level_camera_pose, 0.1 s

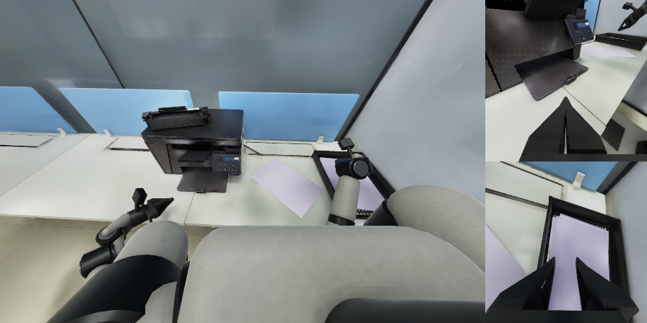R 455 459 425, 22 73 64, 95 -30 3, 34. L -291 506 274, 67 26 69, 72 -1 -70, 0. Base. Camera 574, 0 71 70, 100 0 0
R614615356522573564595470503034 L427626319567526569572499430000 B500500500

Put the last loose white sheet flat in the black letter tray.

R608615356517574565596473505035
